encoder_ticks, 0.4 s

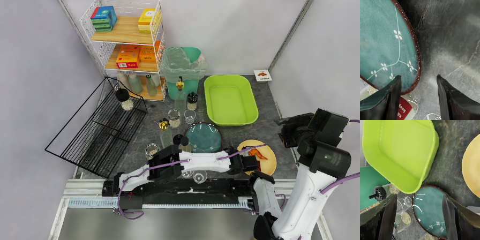R joints -26 44 75 -73 -1 54, 173 -346 306, 70 -30 -65, -72 -31 -63, 50. L joints -83 138 117 -64 -33 -10, 141 -138 52, 55 -2 -83, -79 -32 -52, 38. Camera -114 17 859, 50 2 -86, 0 -100 -2
1756,2545,2897,1222,2036,2664,50,1101,3622,3384,1316,1668,1932,38

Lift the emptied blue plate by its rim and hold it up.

1756,2545,2897,1222,2036,2664,50,1129,3609,3315,1398,1673,1965,38
